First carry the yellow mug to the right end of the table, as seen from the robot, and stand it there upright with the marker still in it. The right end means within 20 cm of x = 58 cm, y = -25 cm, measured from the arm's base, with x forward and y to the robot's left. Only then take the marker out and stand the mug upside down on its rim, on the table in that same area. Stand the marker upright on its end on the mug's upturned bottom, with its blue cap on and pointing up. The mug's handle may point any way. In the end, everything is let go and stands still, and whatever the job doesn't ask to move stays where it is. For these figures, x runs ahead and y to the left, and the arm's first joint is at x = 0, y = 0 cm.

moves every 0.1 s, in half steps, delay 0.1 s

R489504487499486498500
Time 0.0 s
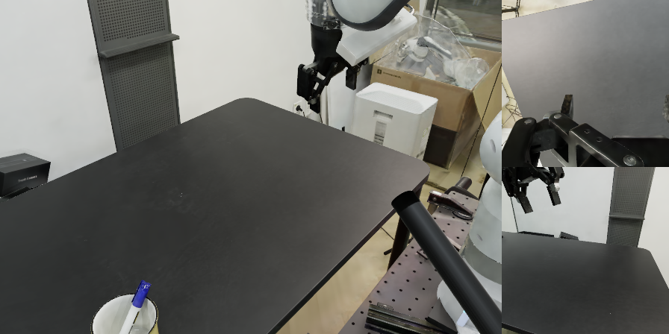C533 R539588438514596524423526442088e616489345

R477508476498472496500
R457514452497446493495
R440520436496426491495
R430524423493412490493
R425526418493404490500
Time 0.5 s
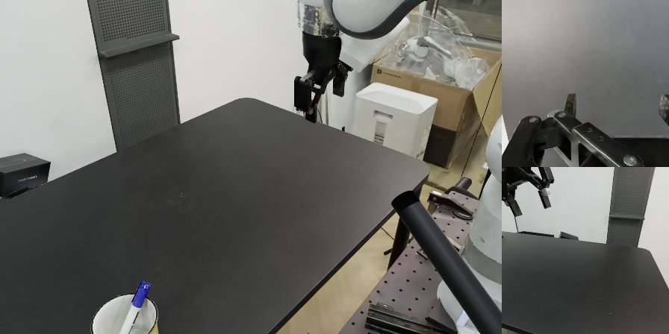C533 R534589431511596525441527424083e619489347

R425526418493402490493
R425526418492400488500
R425528418490402489494
R423528419490402489500
R421530420490402489494
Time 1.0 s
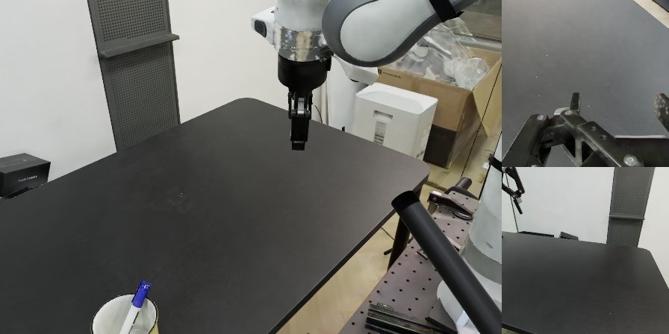C533 R522593417504596526492527404075e622489353

R421530418489400487500
R419528419489400487495
R416526418489402487500
R413524420489402487500
R410524419489402487500
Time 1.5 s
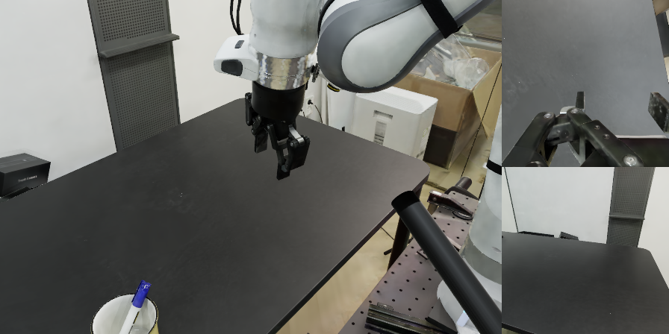C533 R509599402497597522551521417066e618486363

R408526416489402486500
R406530412490402485500
R406534406493402486500
R406540401494402487500
R407546394497402488488
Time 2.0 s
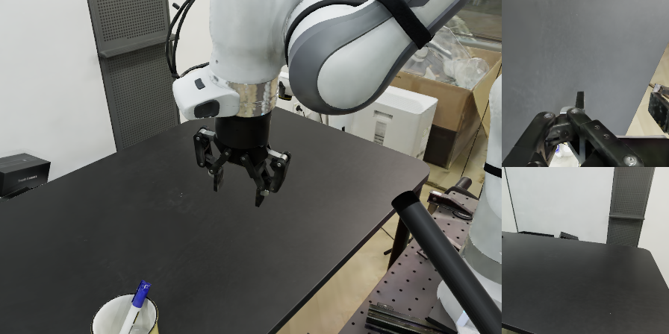C533 R495604384494599516594511468066e603483370

R408550391499402489488
R407554385503404492482
R407558381505402493491
R407558381508404494492
R408560382510404493500
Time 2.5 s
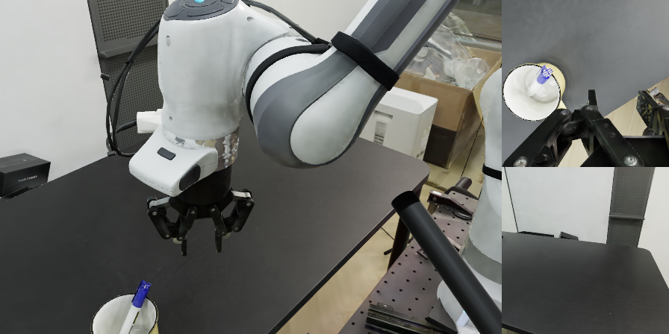C533 R483612366492599512597505523045e587483370

R417550402509420496500
R427542422507434497500
R444526454504456498500
R459512475503474501500
R471502490501486502500
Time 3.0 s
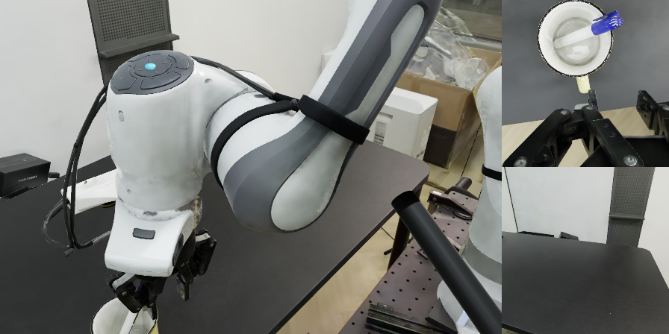C533 R472622348490599513576499566045e570487367

R478496495501492502500
R482494495501494502500
R482494495
R487496495
R491500495
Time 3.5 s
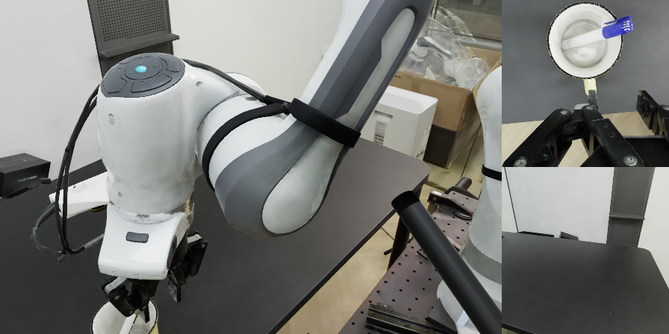C533 R470622348489599513573500569045e568488366

R496502497
hold
hold
hold
hold
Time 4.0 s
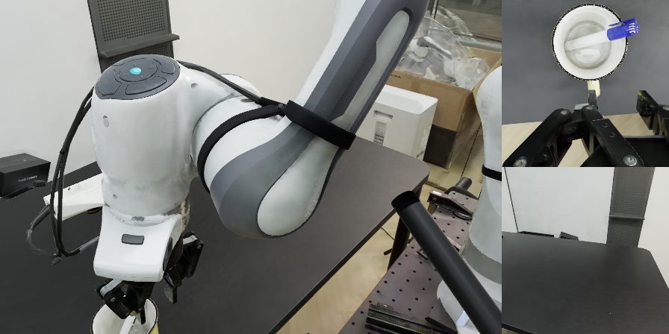C533 R469622347488599513572500569045e566488366

hold
R499518494498496501500
R498540487498490501500
R496566478497484499500
R496588473496482497500
R493598477496484497500
R490600483497486499500
R483596493497492499500
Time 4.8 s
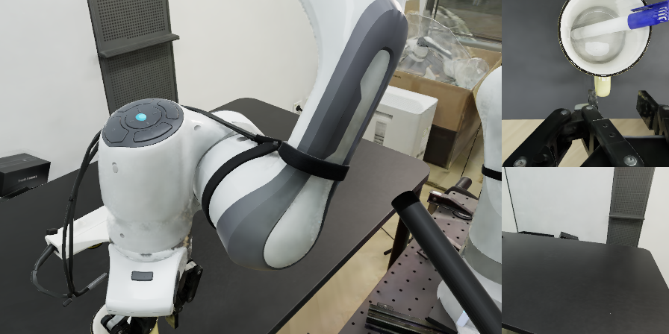C533 R469634343489599511565499576045e559492365

R480592501
R479578508
R481564507
R485548505499506503500
R487536502500506504500
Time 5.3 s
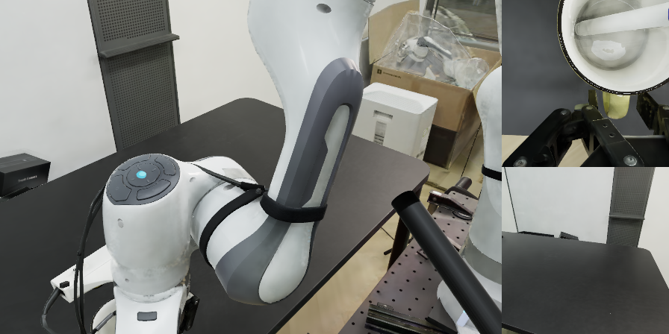C533 R468649344490599510562499579045e548499365

R489520501500506504500
R491510500500506504500
R493502499499506503500
R494500501499506503500
R496500502499506503460
